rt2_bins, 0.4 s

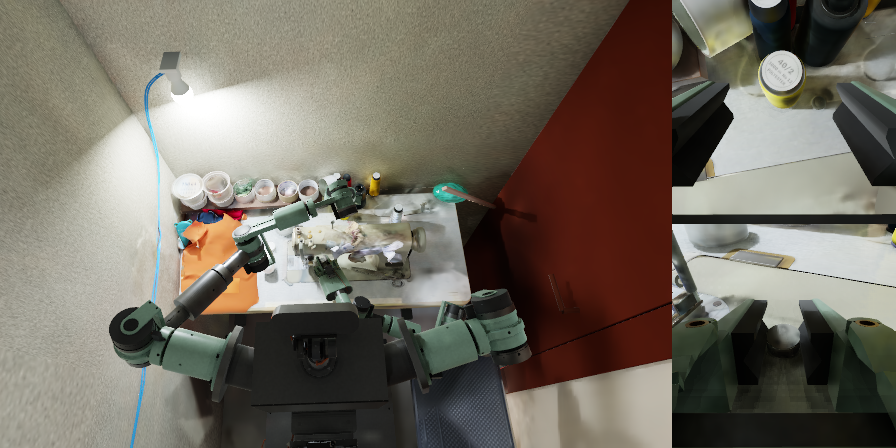R 423 11 17, 86 32 -39, 35 -94 0, 18. L 596 -77 168, 41 -7 -91, -17 -99 0, 57. Camera -187 -37 1428, 48 -1 -88, -3 -100 -1

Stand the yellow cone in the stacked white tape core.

0 117 123 136 128 128 128 213 138 128 109 128 127 129 53
